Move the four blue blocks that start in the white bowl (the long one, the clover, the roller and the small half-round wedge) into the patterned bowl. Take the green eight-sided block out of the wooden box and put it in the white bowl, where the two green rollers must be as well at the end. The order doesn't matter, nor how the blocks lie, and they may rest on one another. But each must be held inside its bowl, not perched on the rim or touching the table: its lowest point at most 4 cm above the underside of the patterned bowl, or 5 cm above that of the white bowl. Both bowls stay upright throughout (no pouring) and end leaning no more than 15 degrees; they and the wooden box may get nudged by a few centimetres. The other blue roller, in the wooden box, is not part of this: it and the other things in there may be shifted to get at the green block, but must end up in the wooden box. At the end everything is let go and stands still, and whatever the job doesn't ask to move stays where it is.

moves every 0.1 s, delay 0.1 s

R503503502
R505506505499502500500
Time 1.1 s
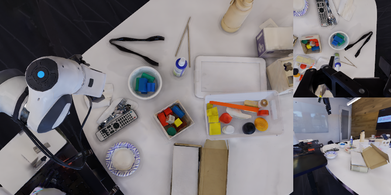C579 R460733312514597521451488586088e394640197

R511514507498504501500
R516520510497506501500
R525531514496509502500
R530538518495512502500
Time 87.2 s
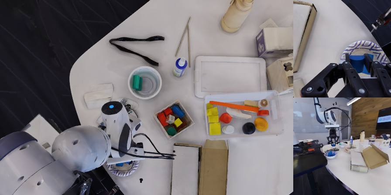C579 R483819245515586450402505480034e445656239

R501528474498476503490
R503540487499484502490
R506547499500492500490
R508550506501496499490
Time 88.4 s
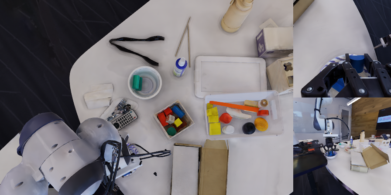C579 R479838233522584450411497455034e453671252

R511508509503500497490
R511508509503500497490
R509508507502500498490
R506507504
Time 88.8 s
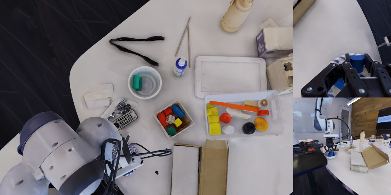C579 R481839235524584452411499454034e453672252

R503505502
R501502500
hold
hold
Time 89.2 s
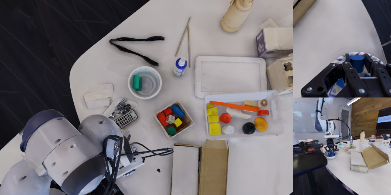C579 R482841235524584452411500454034e454674254

R499498500
R499498500
R499498500
R499498500
R499498500
R499498500
R499498500
R499498500
R499498500
R499498500
R499498500
R499498500
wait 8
R500500500500500500514
R500500499500500500514
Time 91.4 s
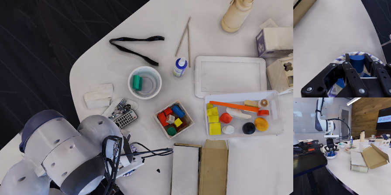C579 R482841236524585452411500454034e453674254

R500500499500500500514
R500500500500500500508
hold
hold
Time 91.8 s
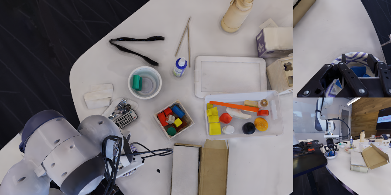C579 R482841235524585452411500454048e453673254

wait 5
R498496499
R496493498
R496481497
R497470498
R501454500500501500500
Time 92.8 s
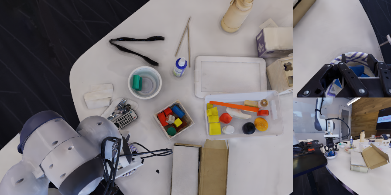C579 R481839235524585453411500454048e452671252

R504441502501502500500
R519440516504508500500
R532444528508514500500
R545460540511519501500
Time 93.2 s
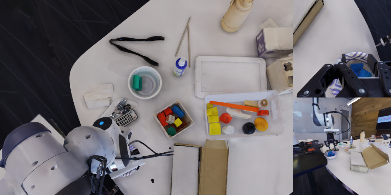C579 R484826239522586455409501459048e448661243

R553475547512522501500
R558491552513523501500
R559502555513523502500
R558511557513524503500
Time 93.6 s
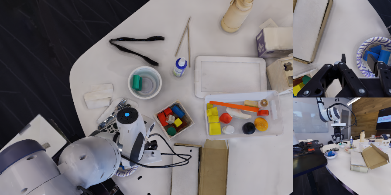C579 R499815253513593465402506481048e448655234

R558518558512524503500
R556524558512523504500
R554527558512522504500
R550530554511521504500
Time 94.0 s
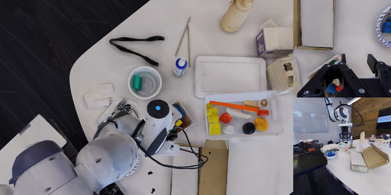C579 R516814269505597478400506506048e456661234

R546532550510519504500
R537539541507515504500
R528545534505512503500
R517548523502508503500
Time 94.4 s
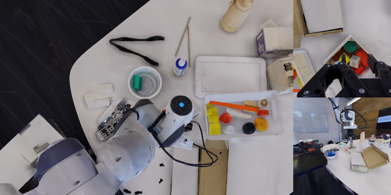C579 R529818281500599488403503523048e465670236

R508548516501506503500
R502541511500504502500
R499533508500504502500
R499524507501503501500
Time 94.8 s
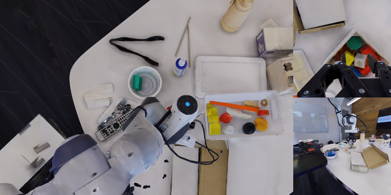C579 R531828284498599489404501527048e470678238

R500518508501503500500
R501515508501503500500
R501514507501503500500
R500514507501503500500
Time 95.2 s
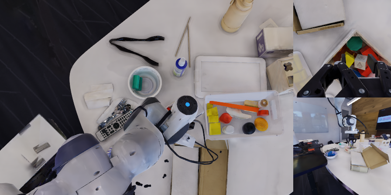C579 R531829284497599489404501527048e471680239

R500514507501503500500
R500513506
R500510505
R501506503
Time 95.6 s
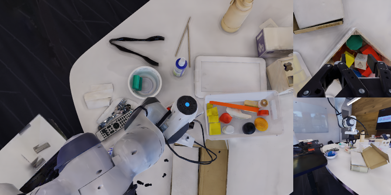C579 R531832285497599490404500529048e471682239

R501502502
hold
R500497500
R499497499
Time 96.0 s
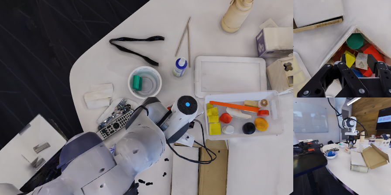C579 R531834286497599490404500529048e472683240

R498497498
R499498498
R499498497
R499498497
R499498497
R499498497
R499498498
R498498498
R498498499
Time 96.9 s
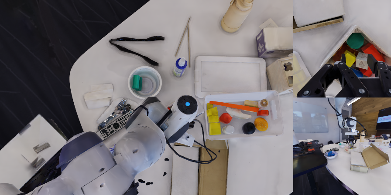C579 R532833286497599490404500529048e472683240

R498498499
R498498499
R498498498
R499499498
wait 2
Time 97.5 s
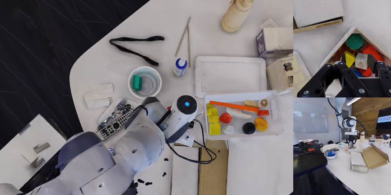C579 R531833286497599490404500529048e472683240

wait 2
R500503501500498500500
R500506502500495500500
R501507502500495500500
R500509501500493500500
R500511500500492500500
R500513499500492500500
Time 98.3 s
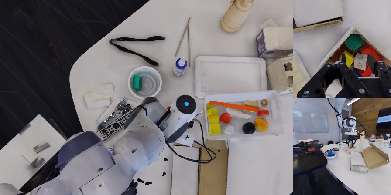C579 R530833286497599490404500527048e472683240

R501515499500493500500
R503516500500495499500
R504516500501495499500
R505517500501496499500
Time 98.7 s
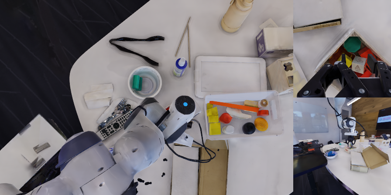C579 R529835285496599489403499525048e472683240

R506518500501496499500
R506518500501496498500
R507518501501496498500
R507518501501496498500
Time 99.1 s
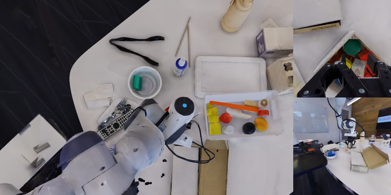C579 R528837284496599489403499524048e472684241

R507517501501496498500
R508518502501496498500
R508519502501497498500
R508517503501497498500
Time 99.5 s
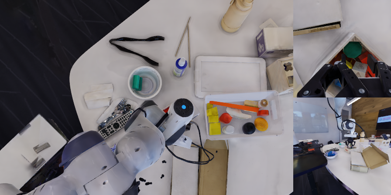C579 R528839283496599489403499524048e473686241

R506516502501497499500
R504515500501497499500
R504514500501497499500
R504512501501497499500
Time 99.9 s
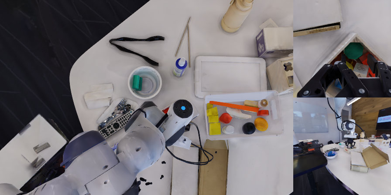C579 R528841283496599489403499524048e473687241

R505511501501496499500
R505510502501496499500
R505510502501496498500
R505510502501497498500
R505509502501497499500
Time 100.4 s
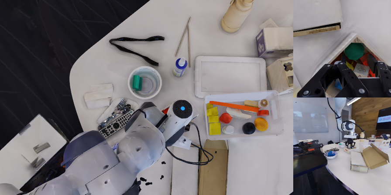C579 R528842282497599489403500523048e474687241

R504507502
R504504502
R504501502
R503499502
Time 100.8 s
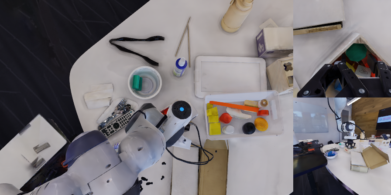C579 R528844282498599489402500521048e474689241

R501499501
hold
R498499501
R498500501
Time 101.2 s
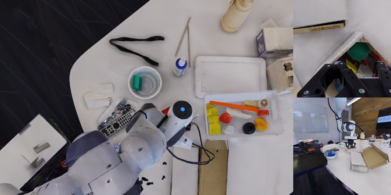C579 R529844283498599489402501521048e475689241

R498500500
hold
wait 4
R497499501500500500493
R495498503500500500493
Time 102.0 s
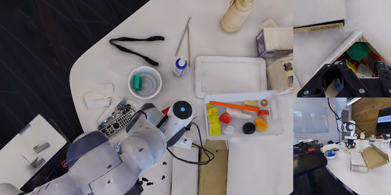C579 R529844283498599490402500521047e475689241

R494498504500500500495
R492498505
R491498505
R491498505
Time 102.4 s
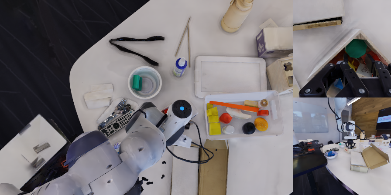C579 R528844284498600490402500520041e475689241

R492498503
R494498501
R496498500
R496498499
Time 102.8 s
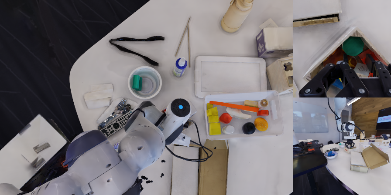C579 R527844286497600491402499519041e474689242

R496498499
R496498499
R497498498
R497498498
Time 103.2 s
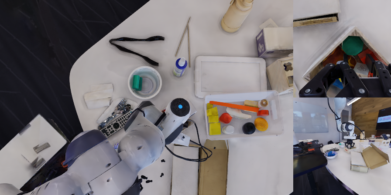C579 R527844286497599490402499520041e474689242

R499498497
R500498497
R501498498
R501498498
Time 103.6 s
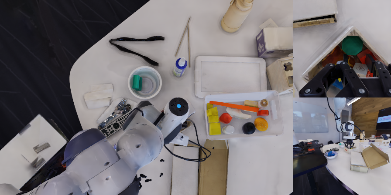C579 R526844286498599490402500521041e473689243

R502498500
R501498500
R501498501
R501499501
hold
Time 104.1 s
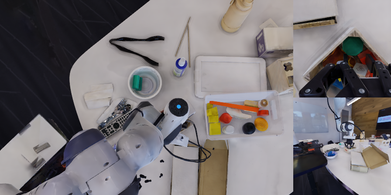C579 R526843285498599490402500521041e473688243

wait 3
R503500499500502500500
R506500498500504500500
R507500496500505500500
R508500496500506500500
R508500497500507501500
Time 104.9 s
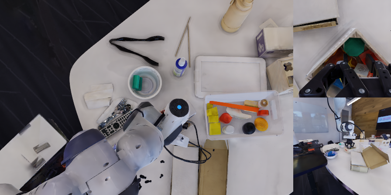C579 R527843284498599489403501523041e473688242

R506501497500506501500
R503501496500504501500
R501502495500503501500
R499502494
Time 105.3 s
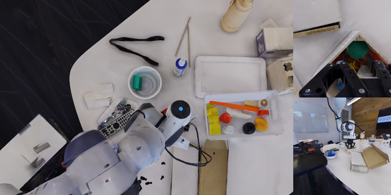C579 R528843283499599489404501527041e474688242

R498502494
R497502493
R498502495
R498501497
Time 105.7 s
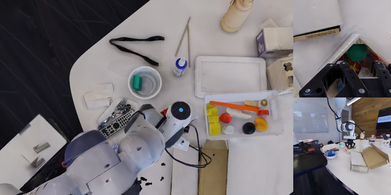C579 R528844281498599488404501527041e474688242

hold
hold
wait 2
R499499500501501501460
R499499500501501501460
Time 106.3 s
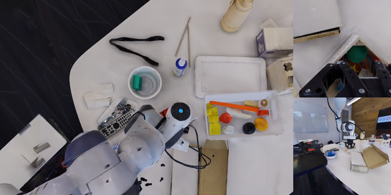C579 R528844281498599489404501528040e474688241

R499500500501500501461
R499500500501499501461
R499500501500499501461
hold
